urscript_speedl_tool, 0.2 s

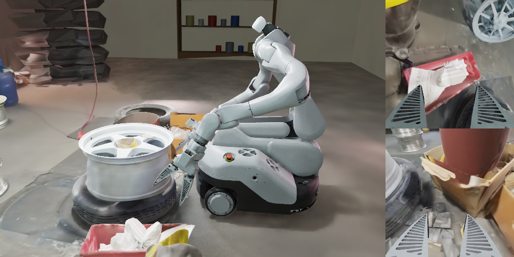R -91 893 2089, -71 69 12, 22 5 97, 84. L -99 704 1176, -52 84 -16, -82 -44 36, 118. Camera 1073, 0 34 94, 100 0 0

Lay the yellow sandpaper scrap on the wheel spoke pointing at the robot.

speedl(in_tool([-0.083, 0.111, 0.122, -0.13, -0.23, -0.05]), a=5) # right
rq_move(73) # right
speedl(in_tool([0.000, 0.000, 0.000, 0.00, 0.00, 0.00]), a=5) # left
rq_move(0) # left
